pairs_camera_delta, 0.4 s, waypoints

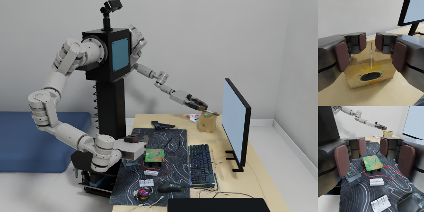R -93 168 1591, 31 -14 94, 95 14 -29, 40. L 349 20 2302, 81 42 -42, -56 30 -78, 30. Camera 962, 0 -94 -34

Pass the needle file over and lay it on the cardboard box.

R: position x=+0 y=+0 z=+0 rotation rx=+0.0 ry=+0.0 rz=+0.1 grip=-1 | L: position x=-20 y=-50 z=+11 rotation rx=-0.1 ry=+5.6 rz=+1.5 grip=+35
